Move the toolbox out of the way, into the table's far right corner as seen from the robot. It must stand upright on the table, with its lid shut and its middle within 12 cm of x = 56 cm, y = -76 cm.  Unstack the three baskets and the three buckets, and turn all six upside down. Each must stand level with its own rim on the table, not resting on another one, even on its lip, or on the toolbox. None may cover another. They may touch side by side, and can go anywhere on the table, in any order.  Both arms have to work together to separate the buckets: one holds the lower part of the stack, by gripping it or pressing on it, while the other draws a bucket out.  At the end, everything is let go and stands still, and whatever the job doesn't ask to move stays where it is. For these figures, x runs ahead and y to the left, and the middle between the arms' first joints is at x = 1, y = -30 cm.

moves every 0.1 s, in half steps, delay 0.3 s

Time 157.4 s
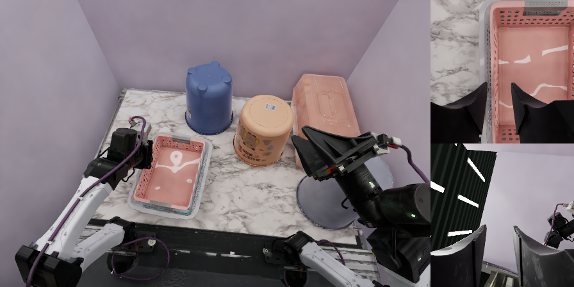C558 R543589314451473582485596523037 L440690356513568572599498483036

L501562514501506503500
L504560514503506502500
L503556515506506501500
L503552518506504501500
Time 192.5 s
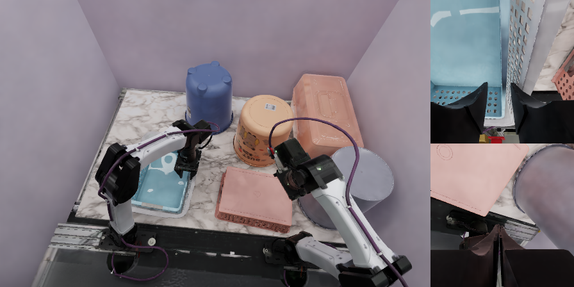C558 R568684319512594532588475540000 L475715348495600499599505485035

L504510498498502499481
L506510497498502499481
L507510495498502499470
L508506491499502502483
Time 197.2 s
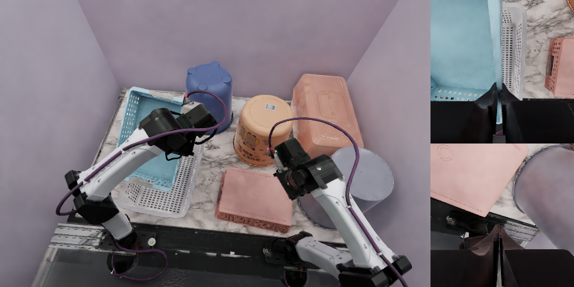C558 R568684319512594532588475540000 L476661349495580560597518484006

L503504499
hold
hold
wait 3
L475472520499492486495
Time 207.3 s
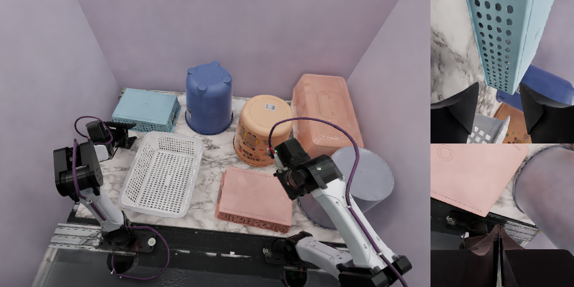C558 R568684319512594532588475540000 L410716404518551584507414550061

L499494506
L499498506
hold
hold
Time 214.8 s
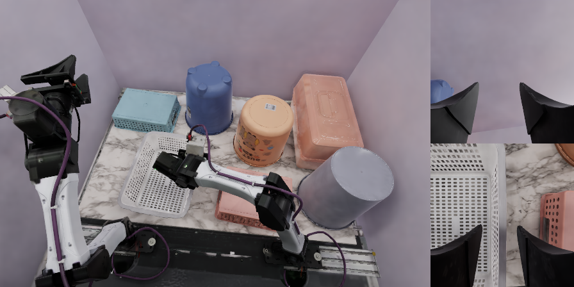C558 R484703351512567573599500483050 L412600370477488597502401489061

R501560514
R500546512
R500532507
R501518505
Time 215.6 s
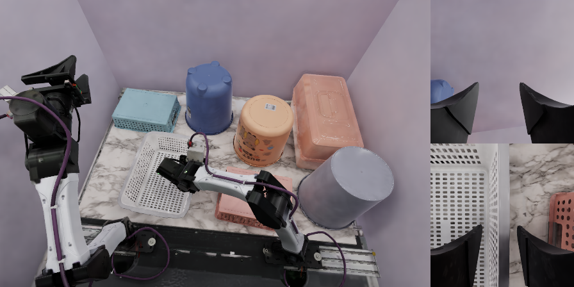C558 R483714352512567573599500483050 L412601370477489597502401489061

R506502501500498500474
R505496499498498499479
R514498492497498494480
R517498491498496492480
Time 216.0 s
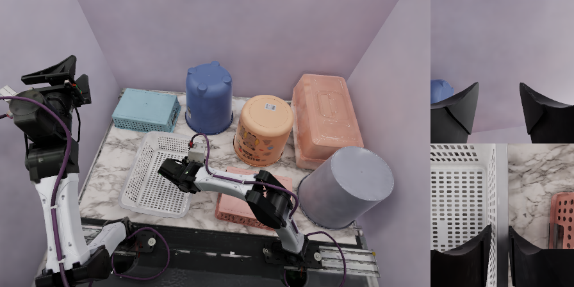C558 R483716353511567573599503483021 L412601370477489597502401489061

R517498491498498492480
R515498490498498492490
R513496494498498492490
R504490493499498502490
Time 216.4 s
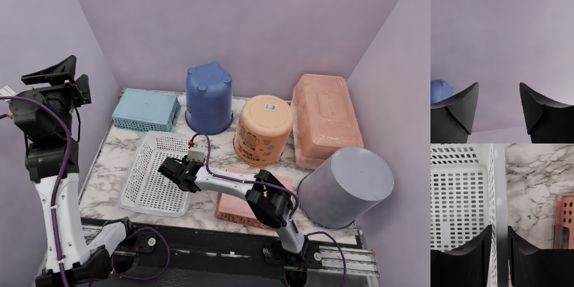C558 R483716354510567574599504483021 L412601370477489597502401489061

R496482495502498513490
R488478497503498523490
R474474501504498533490
R464470507506498538482
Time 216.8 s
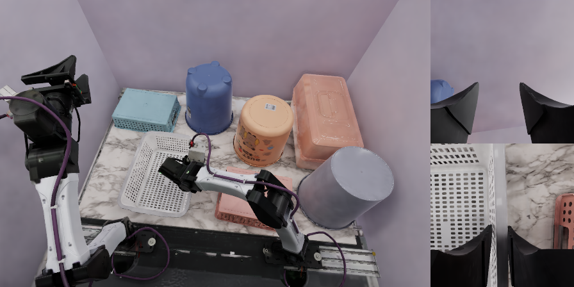C558 R484716353509567574599504483020 L412601370477488597502401489061

R460472509506498541484
R461460507505498535487
R463446508504500533488
R460412509504500530488
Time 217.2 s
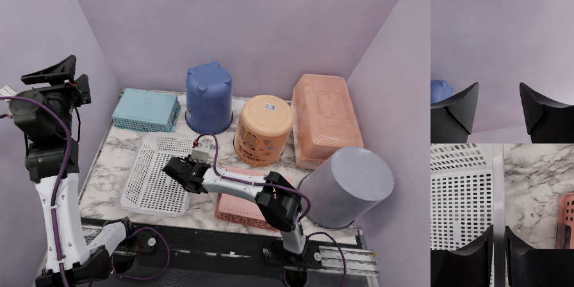C558 R483712353501566575597516485013 L412601370477488597502401489061

R461380512504500530488
R461346515506502529490
R462362517510504531490
R464350518510506534490
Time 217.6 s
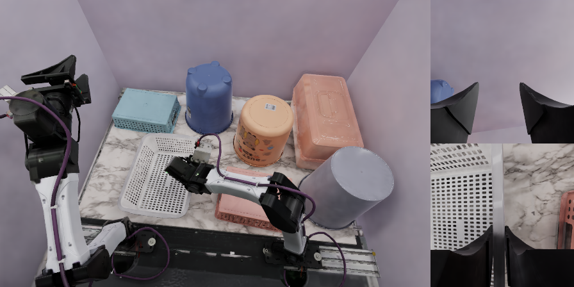C558 R483711351499567574598517486013 L412601370477488597502401489061

R467382518510508534490
R463400520512508535490
R462424522512508535490
R463436520512508535490
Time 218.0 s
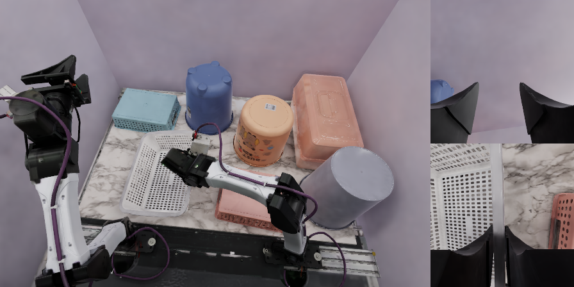C558 R483697351499569572598514488013 L412600370477488597502401489061

R459436523514508536490
R457434522513508538490
R459436523514508536490
R462442522513508533490
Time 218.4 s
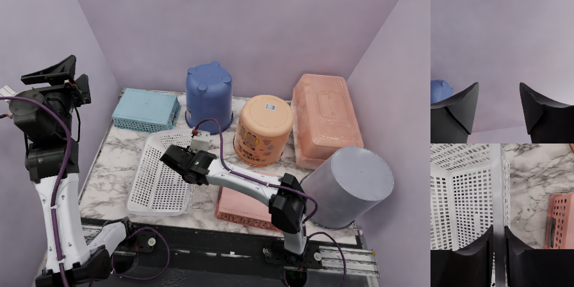C558 R483696351500569572598514488012 L412600370477488597502401489061

R469456517510506527490
R476474514508504518490
R485492510504502509490
R493502505
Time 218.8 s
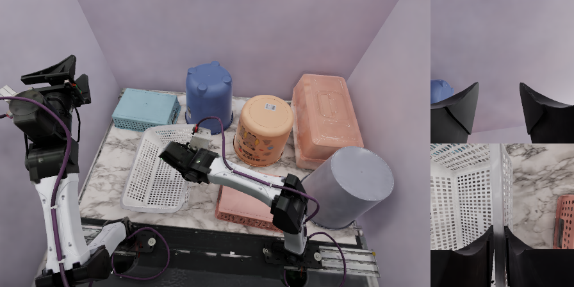C558 R480690352495567574596523486012 L412600370477488597502401488061

R498506503
R501508503
R502508501
R502508501
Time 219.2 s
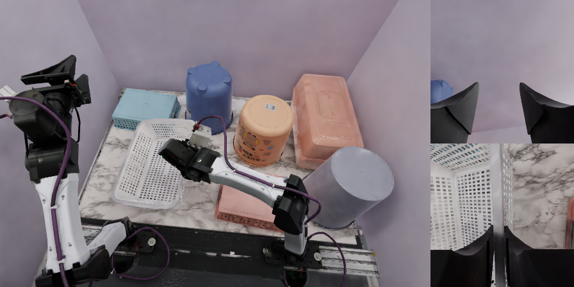C558 R477687353491564576594531485012 L412600370477488597502401488061

R501508498
R501508498
R500508500
R501508498
R500508500
R500508500
R504484516510490490490
R507462532523482484490
R509438544535474476490
R514420552541472473490
R518410549545472471490
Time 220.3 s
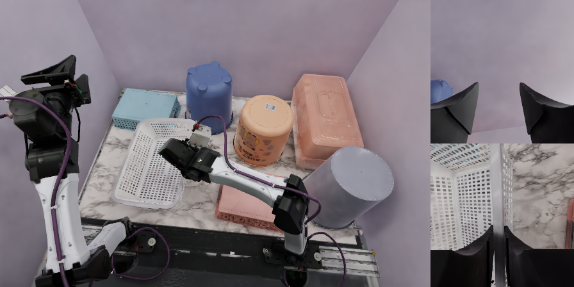C558 R477686355490563577595528489012 L412600370477488597502401488061

R521402544548472470490
R515402534548472470490
R510406527547472467490
R503412518545472466490
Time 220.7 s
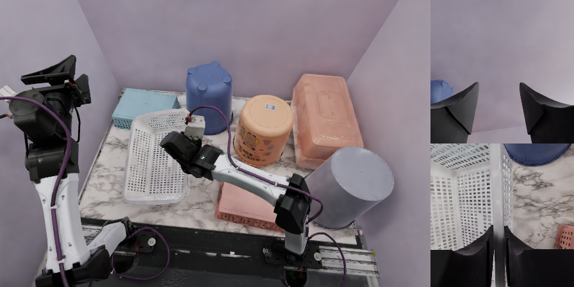C558 R477678362485551585598516508012 L412600370477488597502401488061

R497418512543470465490
R490424501543470465490
R484426495541468466490
R478428487542468467490
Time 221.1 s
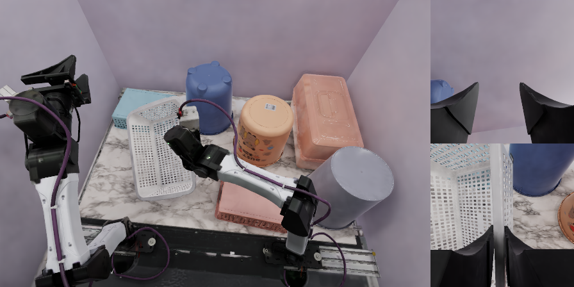C558 R477669366479537590597497524012 L412600370477488597502401488061

R470430480542466467490
R464434474541464469490
R461436472540462468490
R459438471540462468490
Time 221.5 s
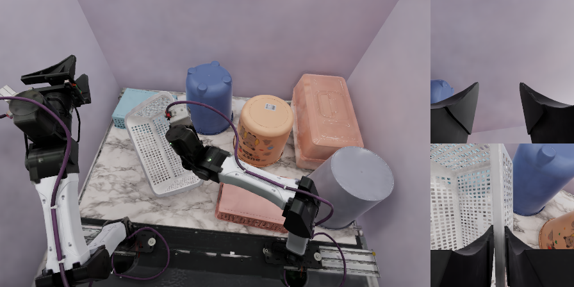C558 R476663367474528592592478533012 L412600370477488597502401488061

R460442470542464467490
R458448469543464465490
R457452470543464465490
R456454472543466465490
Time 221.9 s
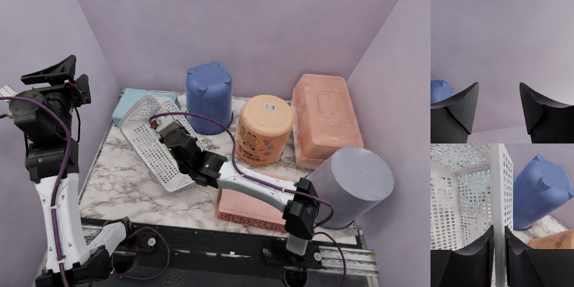C558 R470658365463518591579454541012 L412600370477488597502401488061

R456458477545468466490
R453470477546468464490
R449484480545468462490
R446498482546470460490
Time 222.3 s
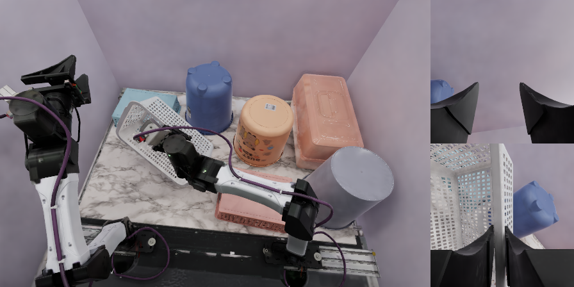C558 R466654363454511588565437542012 L412600370477488597502401488061

R441508486546470457490
R435526488546470457490
R431538488547468455490
R432546486547468455490
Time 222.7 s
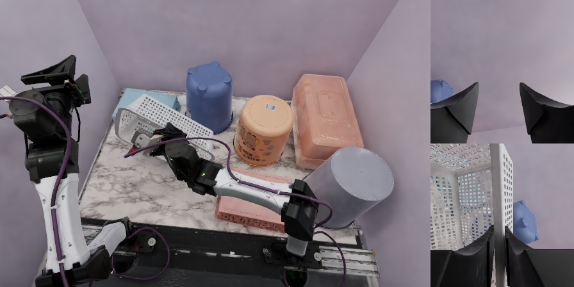C558 R462651362446503584549420535012 L412600370477488597502401488061

R433546484547468458490
R437542484547468463490
R445536484544470468490
R451528481539472472490
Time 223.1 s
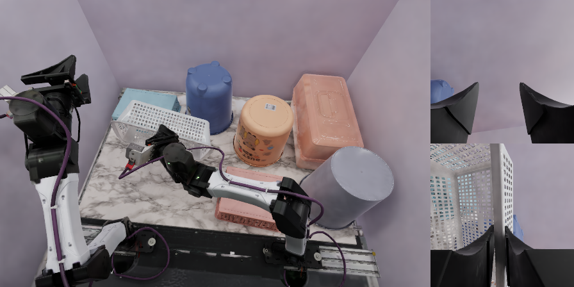C558 R454657363436501577526406523012 L412600370477488597502401488061

R463516483532478481490
R470512485527482486490
R476514486526484487490
R476520486524484486490
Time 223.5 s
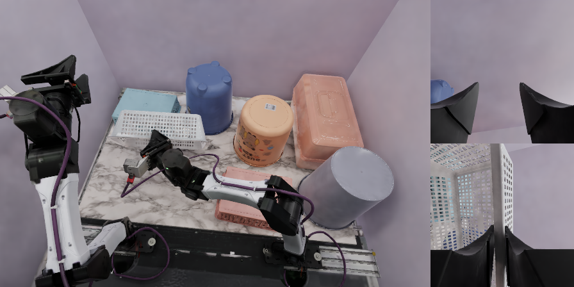C558 R448662361428500570510401511012 L412600370477488597502401488061

R477526489524484486490
R477528489522484485490
R477528489521484487490
R480522491520486489490
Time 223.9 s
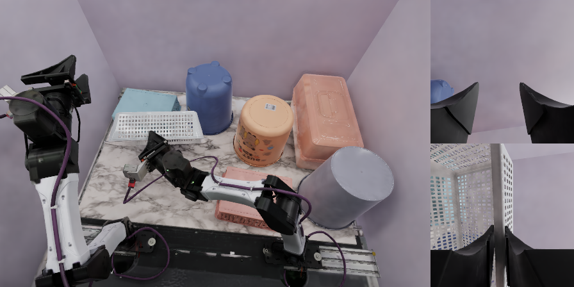C558 R446663360425498567506400504012 L412600370477488597502401488061

R484516491516488493490
R489512491515490495490
R491508492511492497490
R493508492511494497490
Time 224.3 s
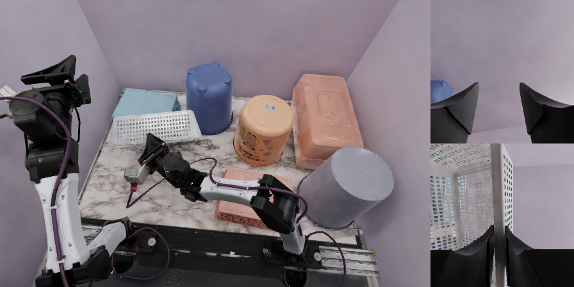C558 R445665360423499564501400500012 L412600370477488597502401488061

R492510493509494496490
R492510493508494498490
R493508496505496499490
R497502498
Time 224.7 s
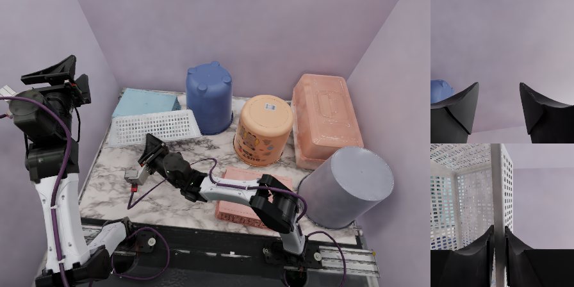C558 R444665360422498563501400497012 L412600370477488597502401488061

hold
R501494498
R503496499
hold
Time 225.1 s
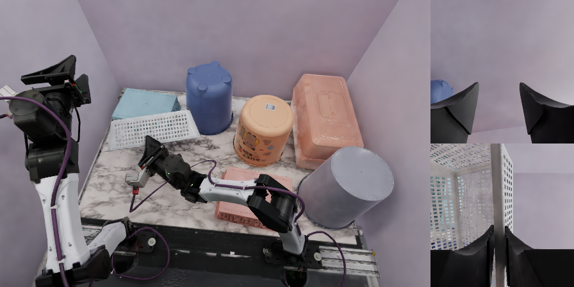C558 R443667359421497561500400494012 L412600370477488597502401488061

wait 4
R500520500
R500540500
R499558497
R499568495
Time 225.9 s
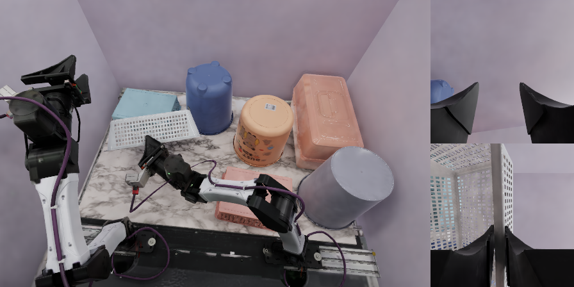C558 R443667359421496561500400494012 L412600370477488597502401488061

R499564486
R501552475
R502536464
R503524455501500505490
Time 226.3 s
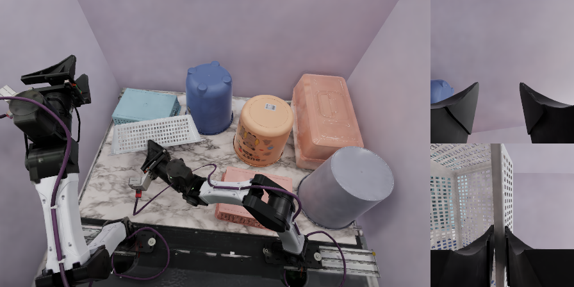C558 R444677359420498561498400495012 L412600370477488597502401488061

R502526445
R502536441
R504546442497500501490
R505554443
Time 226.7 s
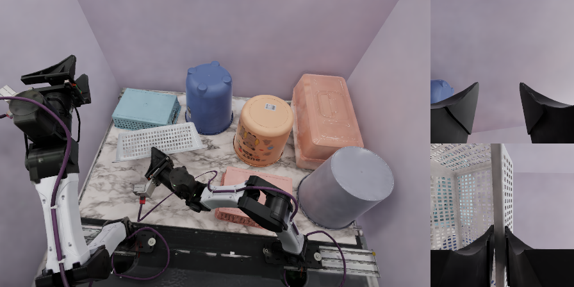C558 R446682354420497560500400494012 L412600370477488597502401488061

R506564441493502496490
R506574439490502494490
R505586440486502492506
R504596445483502490500
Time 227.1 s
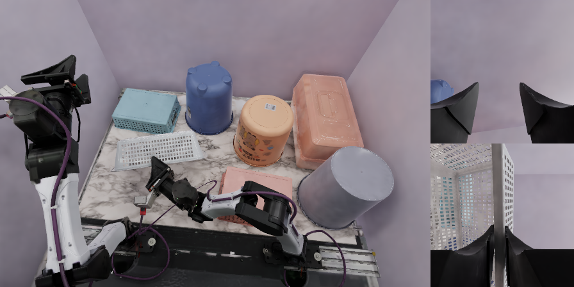C558 R447684346420492560503400491012 L412600370477488597502401488061

R505606456479502488514
R506614466478502487500
R504616472474502485505
R507602481476504486495
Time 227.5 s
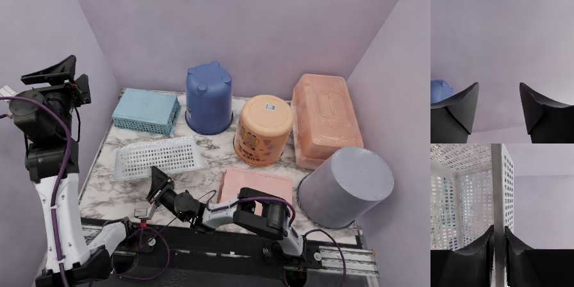C558 R448685338420489559505401489013 L412600370477488597502401488061

R507598483474504485504
R507608481470504485500
R507618476468504484515
R506616478469504482512
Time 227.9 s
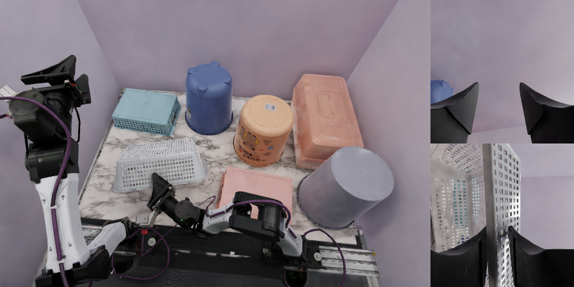C558 R448691334420491559505400491025 L412600370477488597502401488061

R509618480470504480522
R510614478472504481514
R510616476473504479521
R510616476474504480513
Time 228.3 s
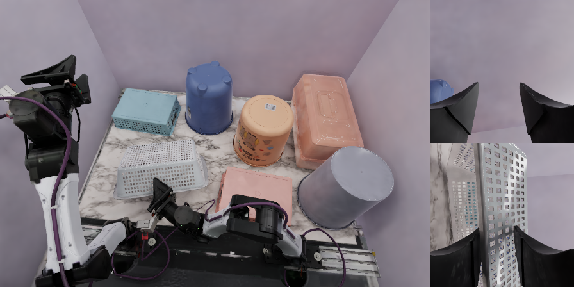C558 R449697331420496559505400500042 L412600370477488597502401488061

R511618474473504482513
R513614473473504482506
R515604474467504481508
R516594472462504482505
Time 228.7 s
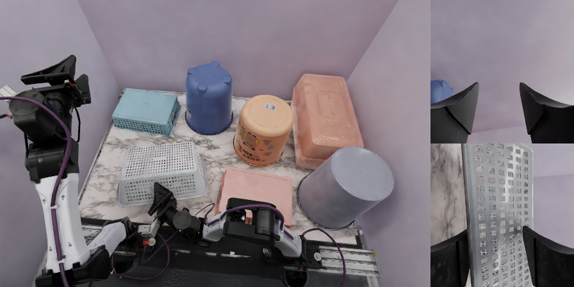C558 R449705328419502559503400507067 L412600370477488597502401488061

R516580472452504479508
R517566471443504479505
R518544469440504479505
R516518465440502484500
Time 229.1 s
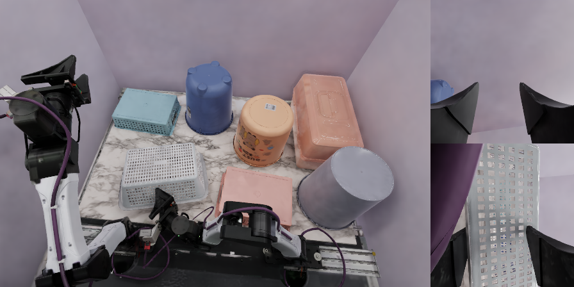C558 R449715324420513558499402519077 L412600370477488597502401488061

R511496458450502487500
R509484452458502489500
R508466447471502490500
R509454441479500492500
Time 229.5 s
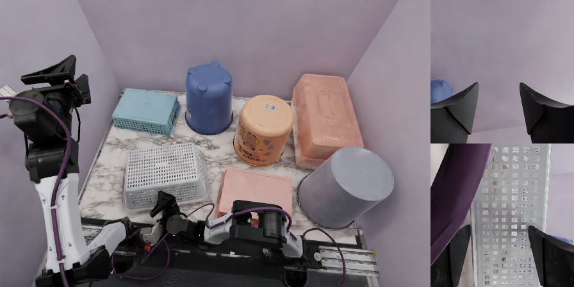C558 R452718322422529555493408539082 L412600370477488597502401488061

R521432448484500491500
R536418458488504489500
R548404470491506488500
R552394475493508489500
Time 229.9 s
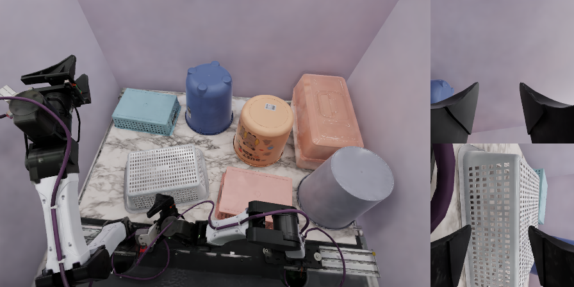C558 R451709314420535549492413549082 L412600370477488597502401488061

R555400474494508487500
R556408472493508484500
R547452479495506481500
R538490487493506480500
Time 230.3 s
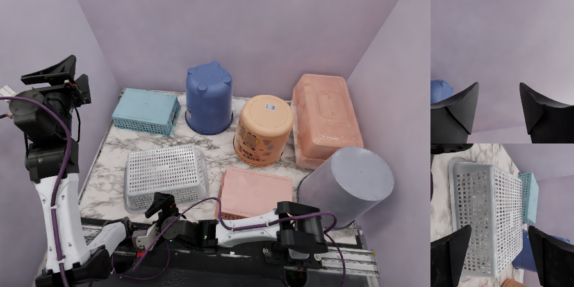C558 R455689310419533549495414550082 L412600370477488597502401488061

R531522495494506478500
R525534496495506481500
R520524498495506485500
R515520497495506488500
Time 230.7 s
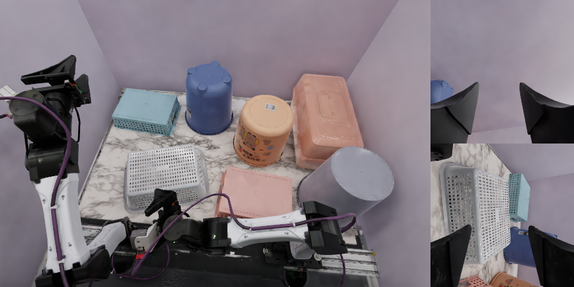C558 R458680308420535549493414551082 L412600370477488597502401488061

R514518496495506488500
R511512497496504491500
R506510497499502495500
R505510499
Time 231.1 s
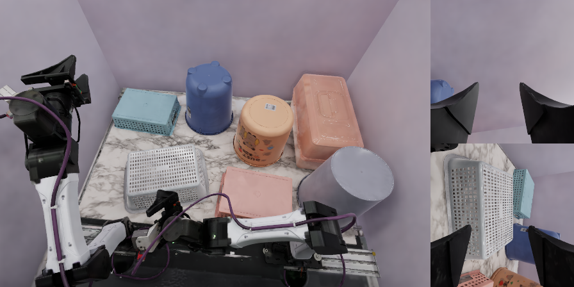C558 R460682308422538550491415552082 L412600370477488597502401488061

R503508499
R501506498
R500504500
hold
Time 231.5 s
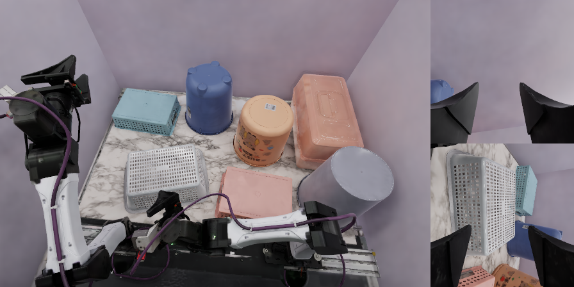C558 R461682307423540550490416553082 L412600370477488597502401488061

R500504500
R500504500
hold
hold
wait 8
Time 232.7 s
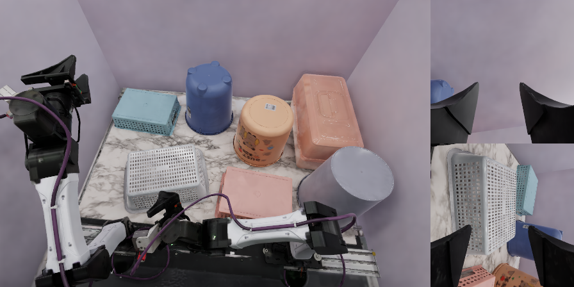C558 R461683307424541550490416553082 L412600370477488597502401488061

hold
hold
hold
hold
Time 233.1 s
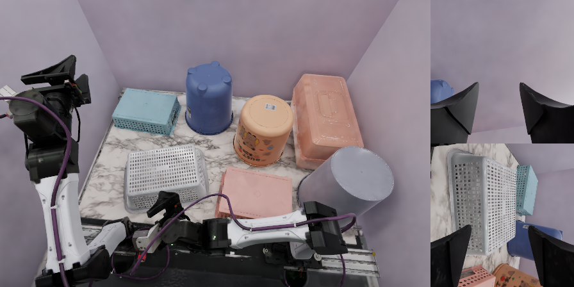C558 R461683307423540550490416553082 L412600370477488597502401488061

hold
hold
hold
hold
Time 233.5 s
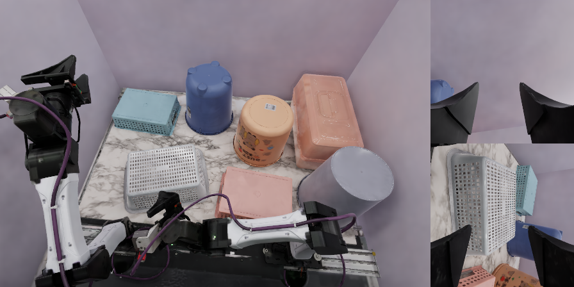C558 R461683307423540550490416553082 L412600370477488597502401488061

hold
hold
hold
hold
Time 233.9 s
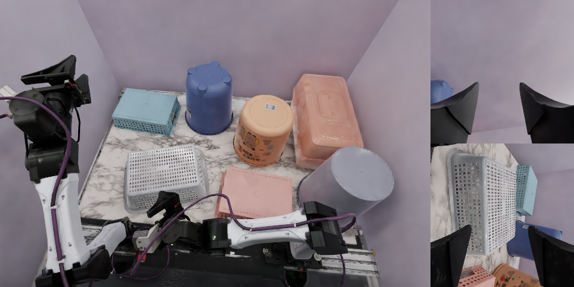C558 R461683307423540550490416553082 L412600370477488597502401488061

hold
hold
hold
hold
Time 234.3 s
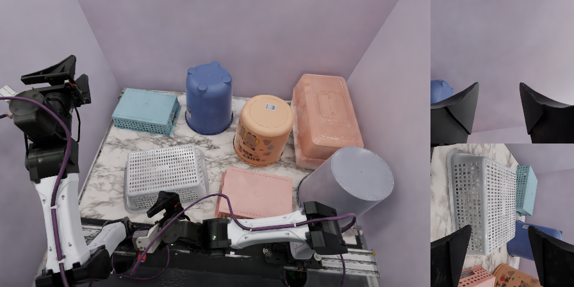C558 R461683307423540550490416553082 L412600370477488597502401488061

done
